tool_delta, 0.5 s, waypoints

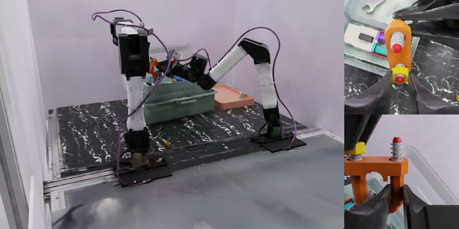R -61 295 1368, -90 -30 31, 43 -74 52, 17. L -117 284 1319, 58 53 62, 72 0 -69, 22. Camera 583, 0 37 93, 100 0 0

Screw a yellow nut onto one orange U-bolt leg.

R500499500499499500483 L500505502479500604478
